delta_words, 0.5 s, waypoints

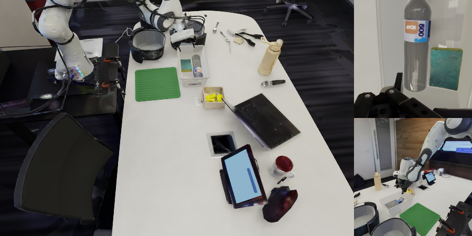R 63 903 1123, 31 95 1, -95 31 -6, 86. Camera 1120, 0 83 55, 100 0 0

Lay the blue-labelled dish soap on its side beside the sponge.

done
